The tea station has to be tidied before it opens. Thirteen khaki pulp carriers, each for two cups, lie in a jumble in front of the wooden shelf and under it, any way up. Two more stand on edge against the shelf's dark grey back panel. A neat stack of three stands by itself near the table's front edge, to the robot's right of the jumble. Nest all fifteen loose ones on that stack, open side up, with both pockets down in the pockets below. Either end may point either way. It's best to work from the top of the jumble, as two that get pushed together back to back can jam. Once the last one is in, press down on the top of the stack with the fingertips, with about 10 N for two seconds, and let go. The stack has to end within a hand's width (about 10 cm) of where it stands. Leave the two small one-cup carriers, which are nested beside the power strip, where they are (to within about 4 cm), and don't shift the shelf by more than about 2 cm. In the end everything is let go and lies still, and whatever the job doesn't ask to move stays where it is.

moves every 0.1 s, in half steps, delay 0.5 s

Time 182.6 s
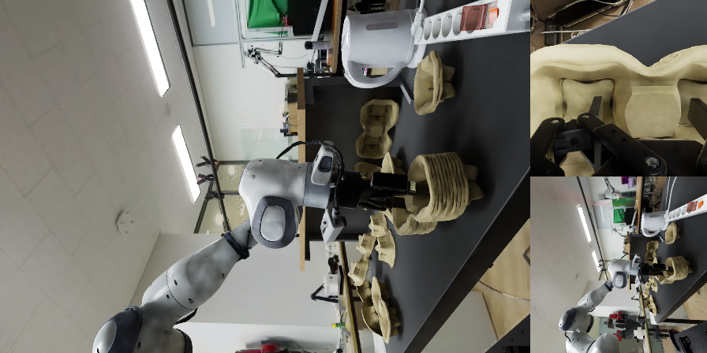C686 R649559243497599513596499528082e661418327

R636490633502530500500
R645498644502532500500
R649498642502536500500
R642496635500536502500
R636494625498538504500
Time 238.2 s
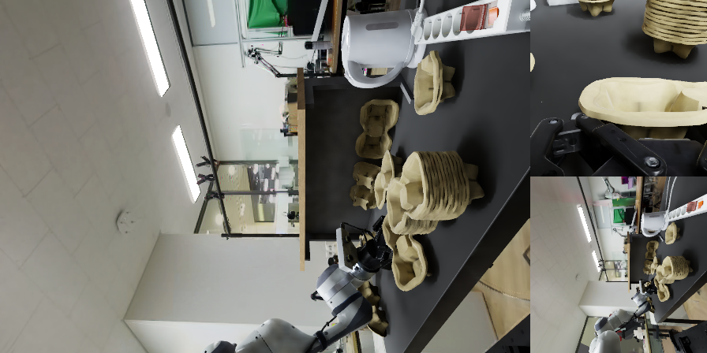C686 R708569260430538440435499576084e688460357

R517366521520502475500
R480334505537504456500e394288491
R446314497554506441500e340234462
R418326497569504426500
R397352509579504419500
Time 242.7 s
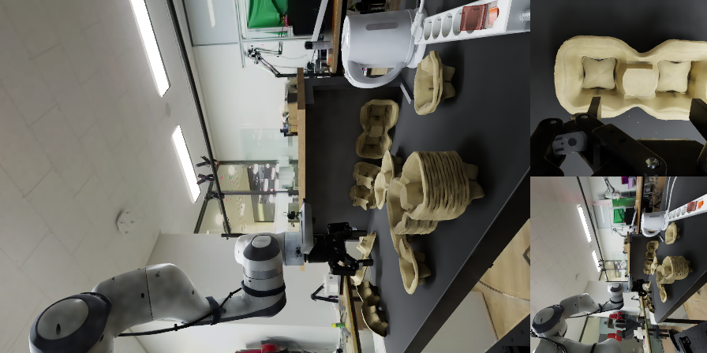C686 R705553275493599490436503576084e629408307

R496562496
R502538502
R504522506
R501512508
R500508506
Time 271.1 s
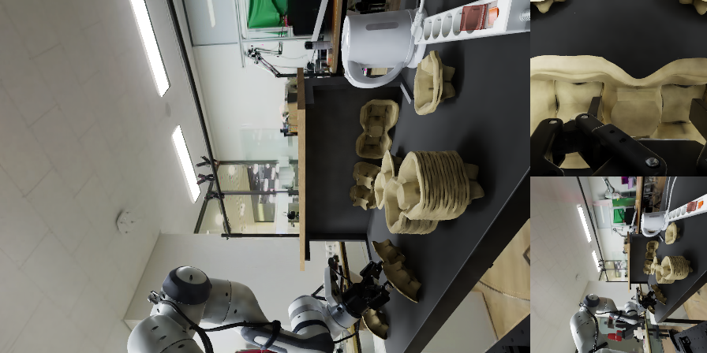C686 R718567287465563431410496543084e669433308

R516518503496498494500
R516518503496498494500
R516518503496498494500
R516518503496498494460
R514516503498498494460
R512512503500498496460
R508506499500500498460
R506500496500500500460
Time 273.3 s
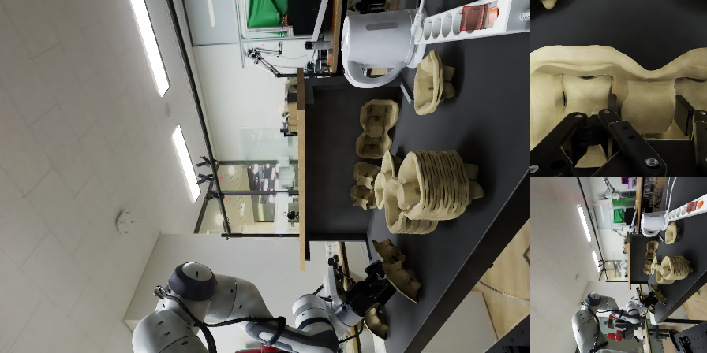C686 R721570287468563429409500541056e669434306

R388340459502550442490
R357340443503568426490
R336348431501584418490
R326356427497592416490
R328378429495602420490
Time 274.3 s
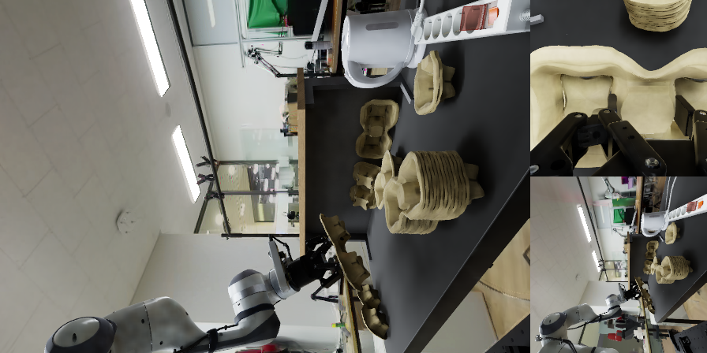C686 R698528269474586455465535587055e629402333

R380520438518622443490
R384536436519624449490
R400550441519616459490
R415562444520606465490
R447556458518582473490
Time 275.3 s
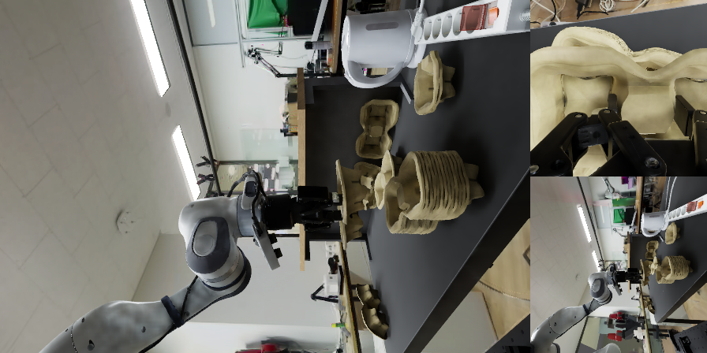C686 R650533247494600497589507544055e615399340

R516478493495510492490
R516480493495510492490
R514480495495508492490
R508484499496504494490
R504486504
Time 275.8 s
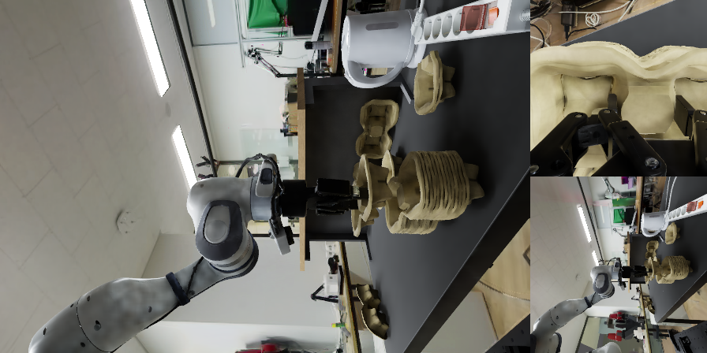C686 R648537245496600502595503532055e616399331

R500492506
R495496508
R493502510
R493504510
R495504508
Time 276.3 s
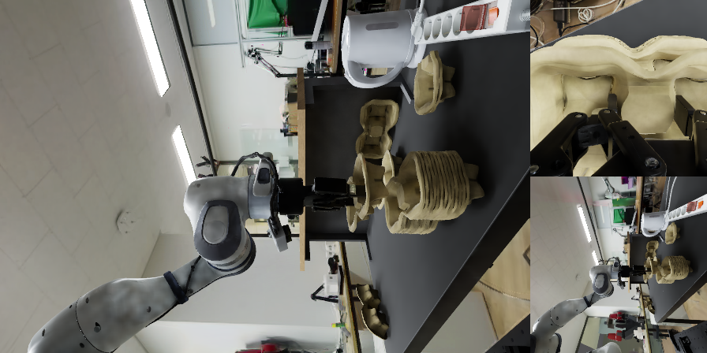C686 R651535243500600500596500528055e616399332

R498502504
hold
hold
hold
R498514496504498502490
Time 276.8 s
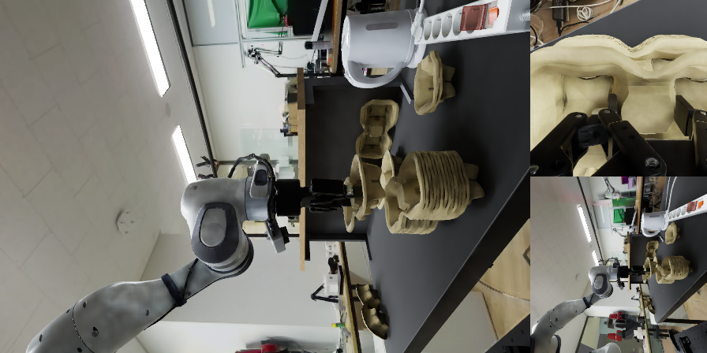C686 R650535244500600500596500528055e615399333

R496530494506498502490
R497550492508498505490
R497568492510498505490
R499584488508498505490
R499592482
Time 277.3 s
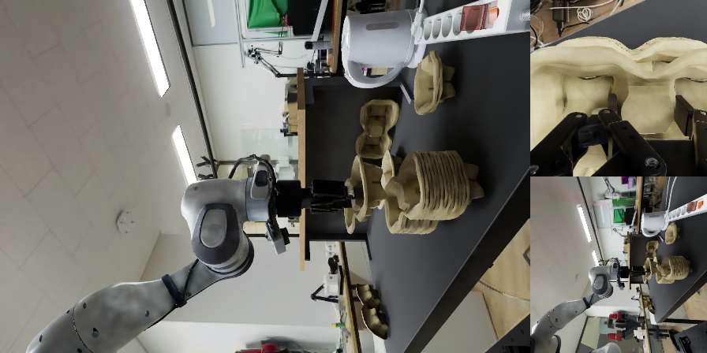C686 R650535244500600500596500529055e616399333

R497588480
R497578480
R497564480
R497554480
R499542480
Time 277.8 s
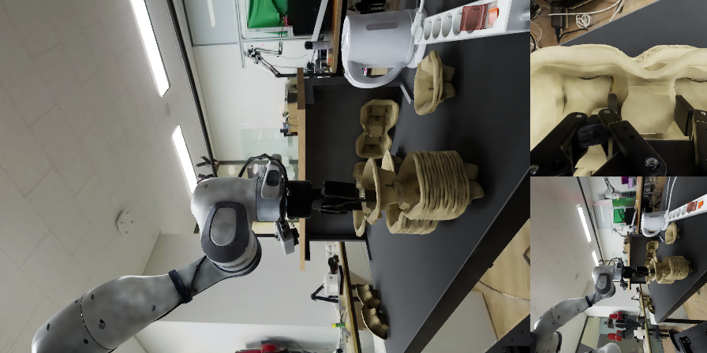C686 R650543246500600504596499529055e617400327

R499534480
R501528480
R501522482
R501522482500500504527
R501524482500502504527
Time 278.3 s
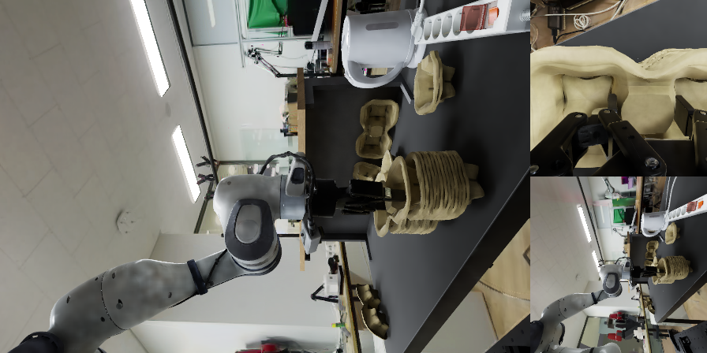C686 R649552246500600505595499530055e619402318

R501524482500502504527
R501522484500502502522
R501504484500500502510
R499484486
R501446486
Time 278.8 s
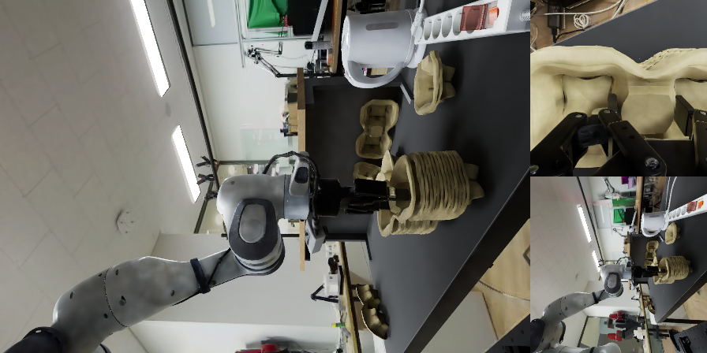C686 R649553245499600504595499530066e619403316

R499412492
R518392495500516496500
R540384499499528490500
R588398502498556476466
R626416502500576466466
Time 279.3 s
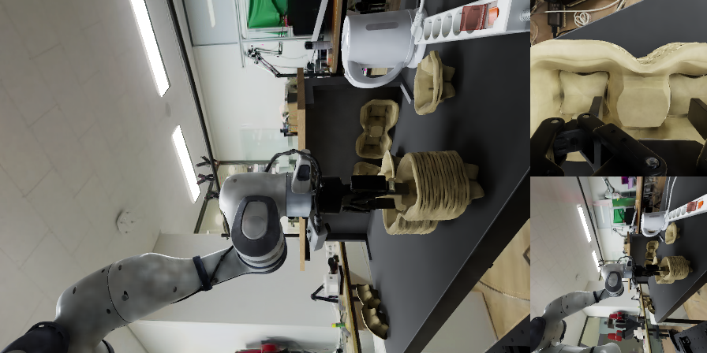C686 R650552243499600504595500530082e619402318

R660444502507592456466
R677468495513600451481
R685500486519604447500
R686528480526606446500
R672560475531596448500
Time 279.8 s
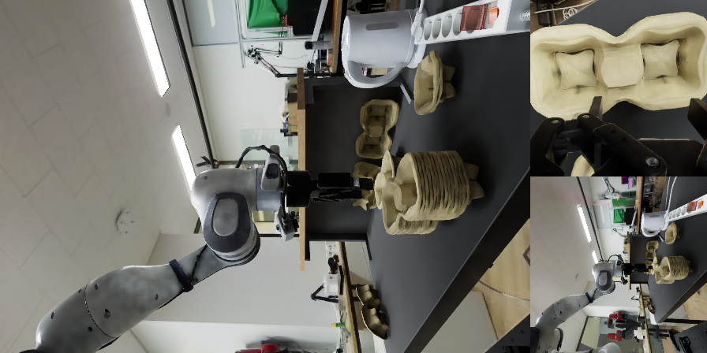C686 R660536240510600500599490507067e618400325

R660582472535588452500
R624580472530566464500
R594568472524546473500
R558544476513524483500
R533520480507512490500
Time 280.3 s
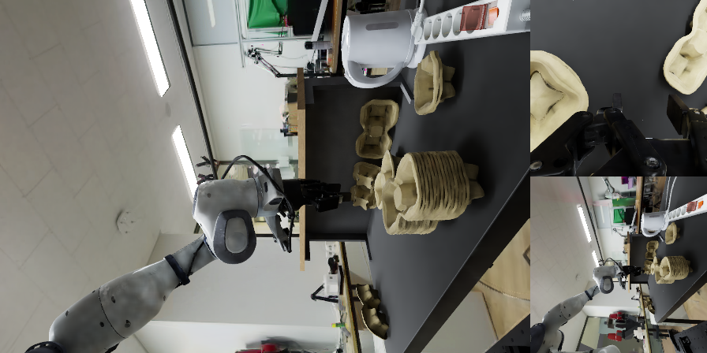C686 R695533239545589493569460440048e624403321

R519504487500506494500
R513494491
R508494495
R508496497
R506498498
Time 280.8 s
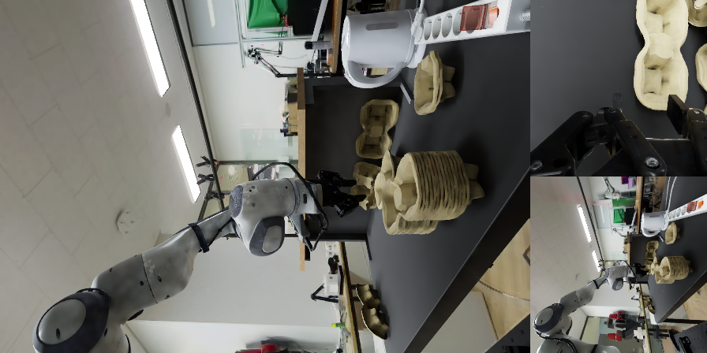C686 R708544237554584492547462421048e631408309

hold
hold
hold
hold
hold
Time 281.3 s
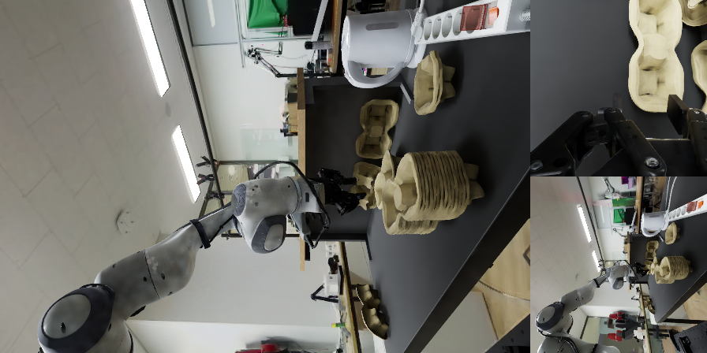C686 R710543236555583490545461420048e631408307

hold
hold
R506496500494494502534
R512488501488488505534
R526470504467472512534
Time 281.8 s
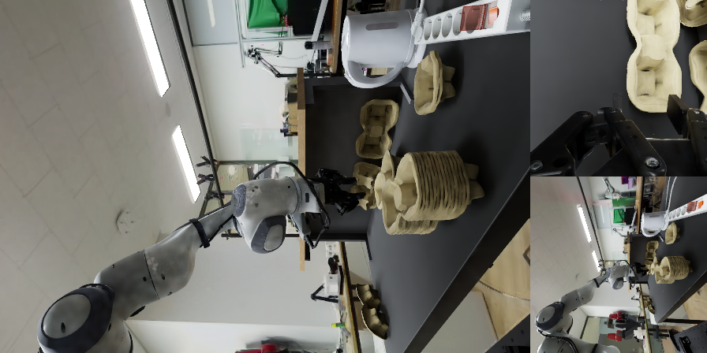C686 R710543236555583490545460420048e631408307

R538456506451458519522
R553450513432438530510
R565444520419426539500
R571456523413418547500
R565474524417422547500
R543492523437440540500
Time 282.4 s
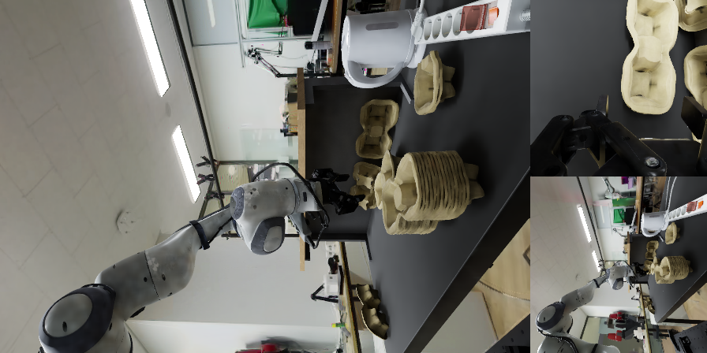C686 R712541235553583485555453431082e633408308

R539520519439438548500e592524558
R544534509432430556500
R554542503428428562500e633560577
R568550502430430562500e645578583
R560548498445448549500
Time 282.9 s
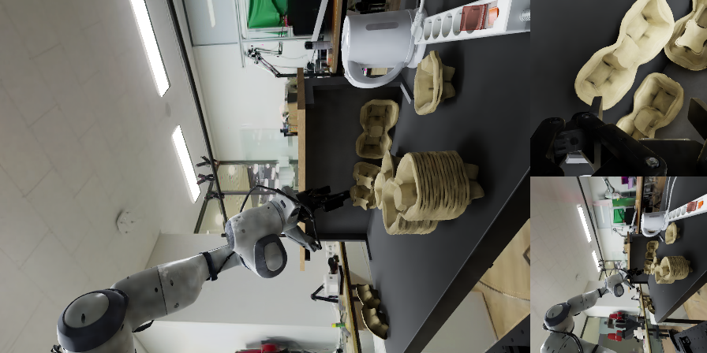C686 R726534238544583464586450490082e642410314

R547538489458464535500
R525518480475480520500
R512498477485490509500
R505484478494496504500
R505476486
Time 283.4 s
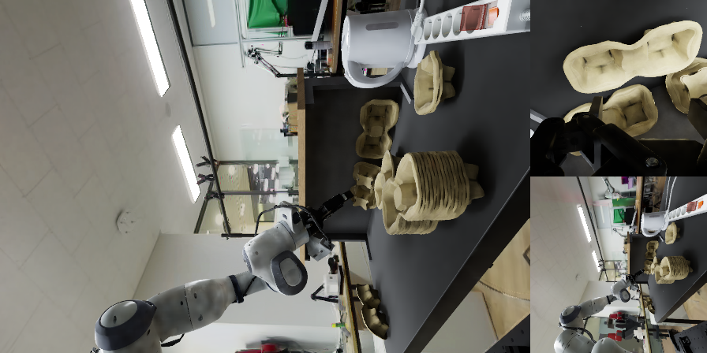C686 R734543242533579448590491543082e660417325

R505478492
R506482500
R506488506
R503492508
R501494508
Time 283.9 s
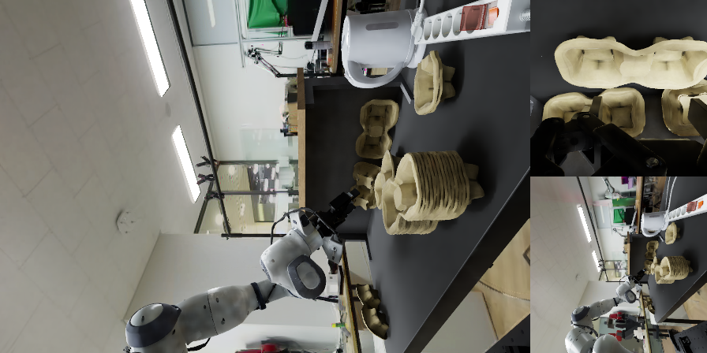C686 R735546239530576443588501548082e669424329

R500496504
R498496502
R496498500
R496498502
R496500502
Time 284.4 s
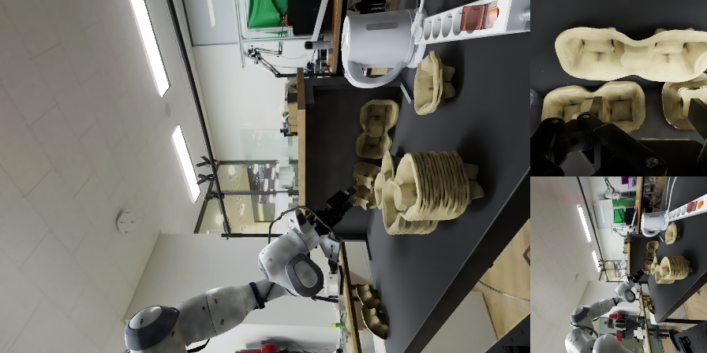C686 R737544239531576443587501549082e669424330

R496502502
R496502502
R496502502
R496502502
R496502502
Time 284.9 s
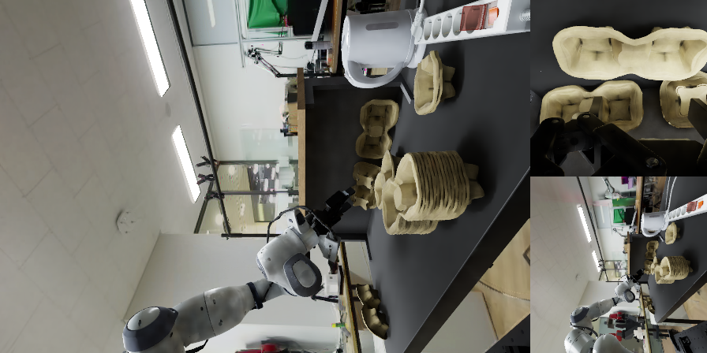C686 R737544239531576444587500549082e668423331

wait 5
R508534495498506506500
R515570489495512512500
R528604476491514517500e619664638
R551624459481514519500e632724655
R556606439477510513500
R551586425476506506500
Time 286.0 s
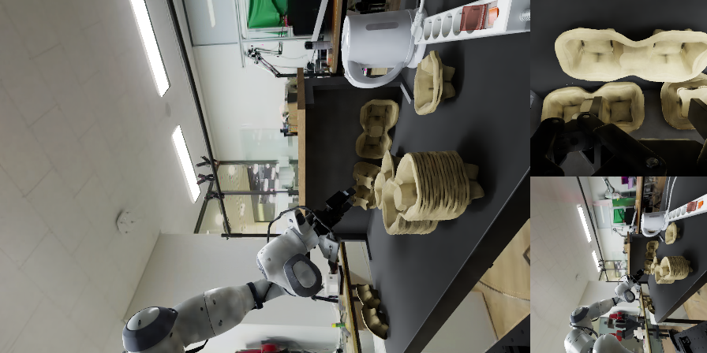C686 R735546240529578445588500547082e672428336

R541570418482502501500
R533552416488502497500
R531536424492502493500
R530530436494500496500
R529526452494500496500
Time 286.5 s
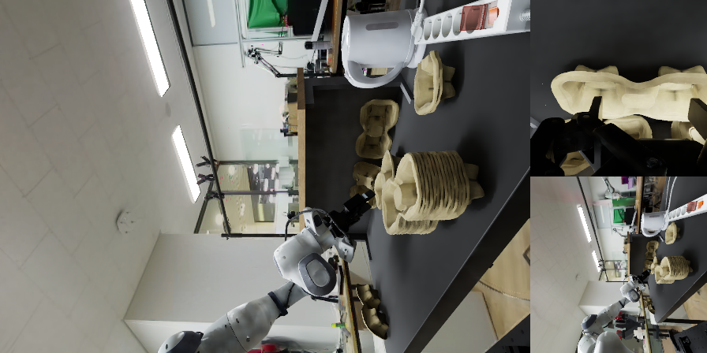C686 R738563240519580443590509543082e682442347

R527526462492500497500
R522526473492498499500
R519526479492498499500e513540485
R515520483492498499500
R513514481492500499500
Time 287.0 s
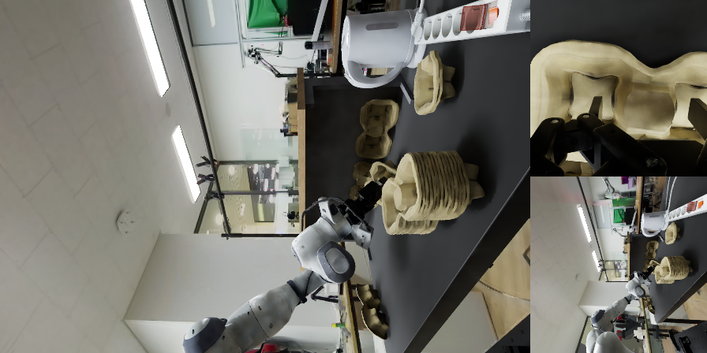C686 R740570229519579441591509541082e688453341

R511510481492500499500
R511508481492500499500e508526493
R509508481492500499500
R507508482494500500500
R507508484494500500460
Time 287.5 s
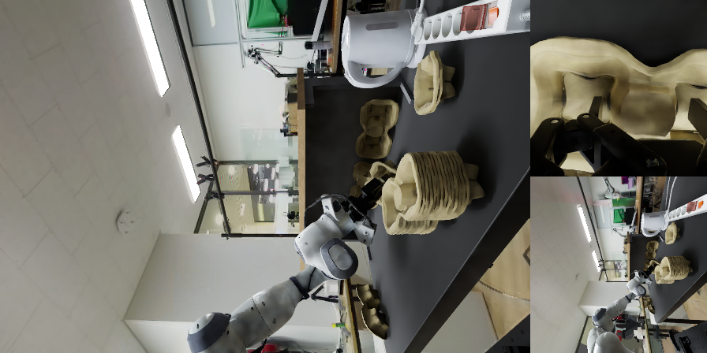C686 R741572229519579441591509541082e688455339

R507508488496500500460
R505506492496500500460
R504504496498500500460
R502504500500500500460
R500504502502500500460
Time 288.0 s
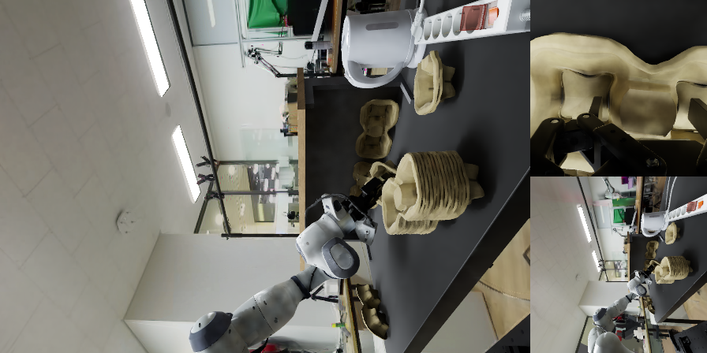C686 R742572227519577440591509541074e689457338

R498504502502500500460
R498504504
R498504504e500502504
R498504504
R498504504
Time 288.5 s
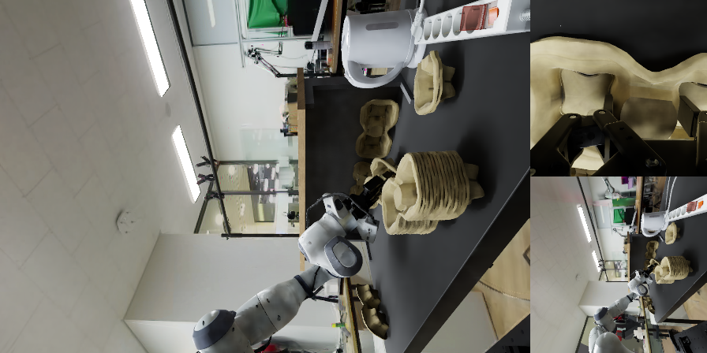C686 R743572226520576438591510541062e689458338

R493496510
R487488513
R474466528
R461442546
R444418561504502500490
R431398572508506497490
R413384579521524485490
R395378579533540478490
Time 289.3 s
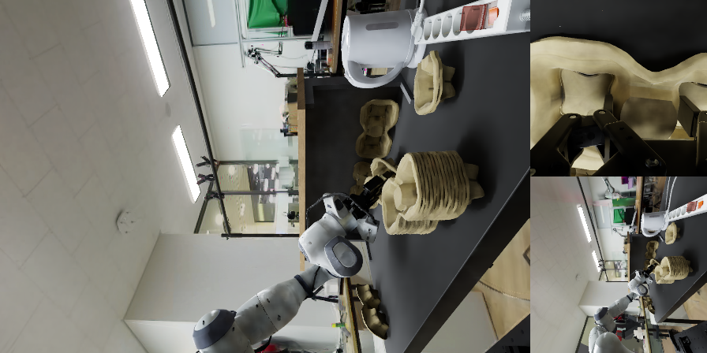C686 R743572226520576438591510541062e688456338

R368378582550564467490
R348380586561584460490e378348594
R334392588567598460490e369354574
R330406587571606460490
R336422586572610465490
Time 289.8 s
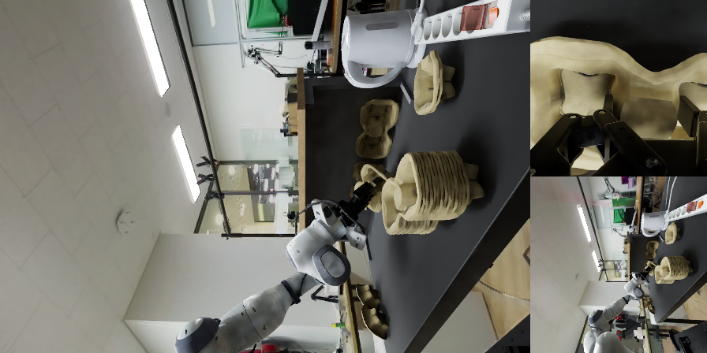C686 R735559232518578440594504534062e683445345

R347434580570612468490
R359446571568614474490
R370454562563616482490e446452495
R379462550561618492490
R387468543558620498490
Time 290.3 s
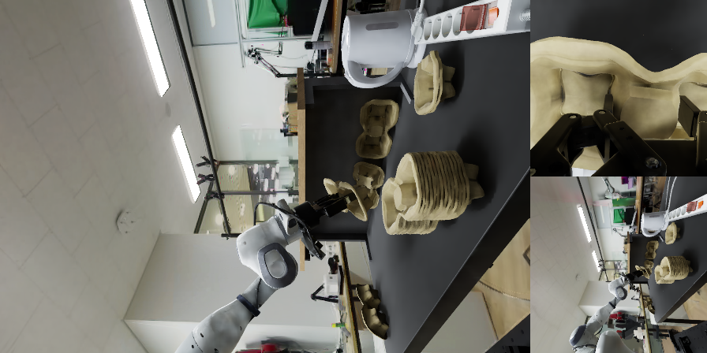C686 R710537240509592462593478471062e669427361

R394474533556620506490
R401476520555620514490
R405482510553620521490
R412486502552618529490
R416496497550616537490
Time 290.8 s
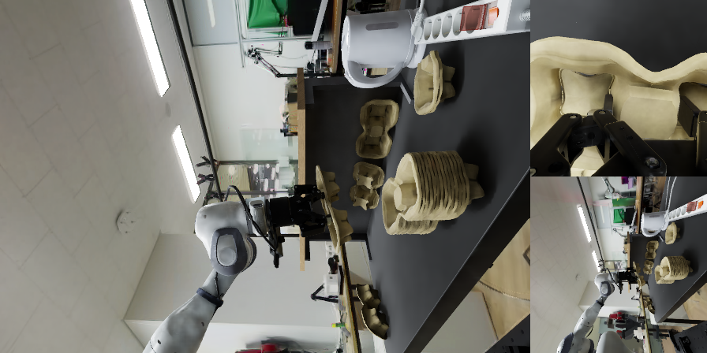C686 R685527249503600496543495410062e661420361

R420504495551612545490
R425514489549608553490e533542356
R427522485548606561490e534560350
R437526482544594563490
R443528480542582563490
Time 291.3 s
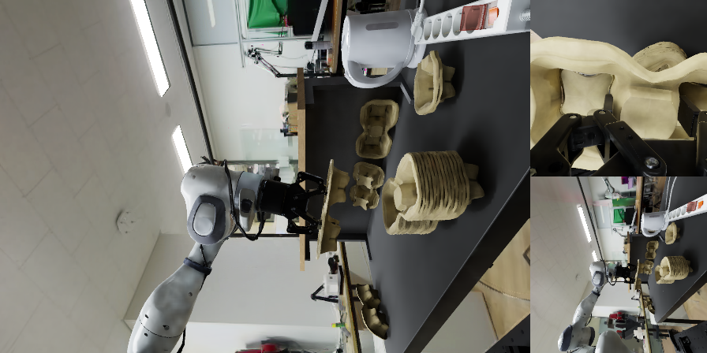C686 R665526251500595531458528414062e666421342

R459520483533560552490
R471514488525540542490
R488502495514522525490
R504490500507510514490
R512484505504506506490
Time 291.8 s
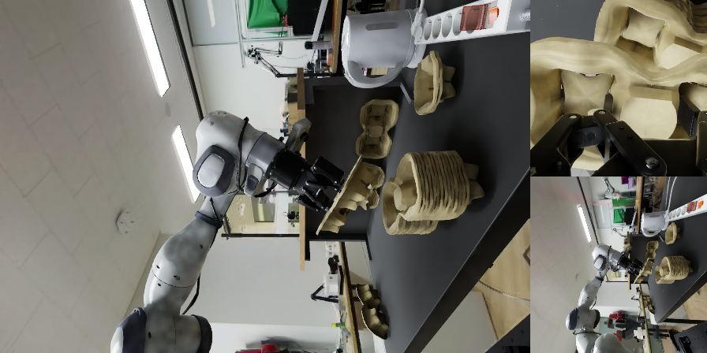C686 R653531248499583556410525463062e670429320

R516480507
R511480509
R509482509
R508484507
R506486504
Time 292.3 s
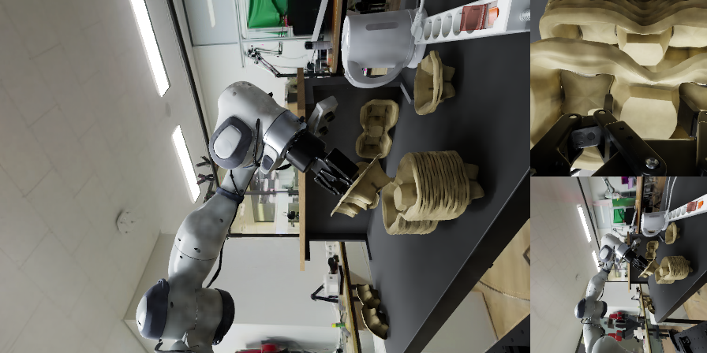C686 R648535245495576565403510480062e673438308

R506490504
R506494504
R506498504
R504500504
hold
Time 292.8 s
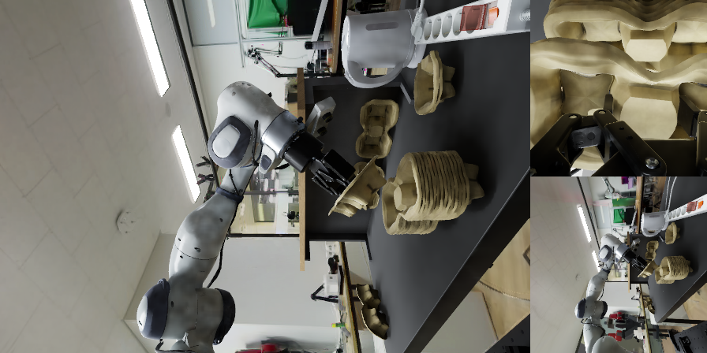C686 R649533246495575566402510482062e673438308

hold
hold
hold
hold
hold
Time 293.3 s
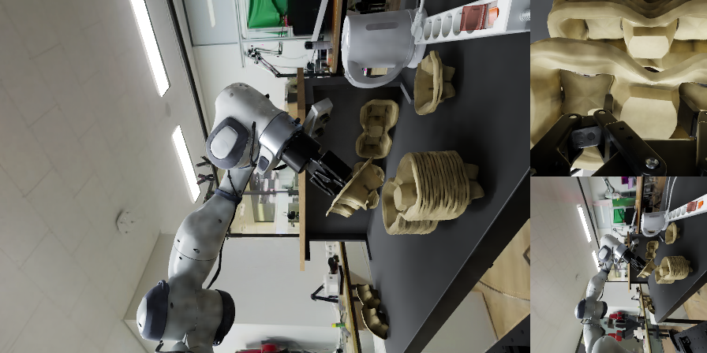C686 R650532246495576565402510481062e673438309

hold
hold
hold
hold
hold
R500504496496498500490
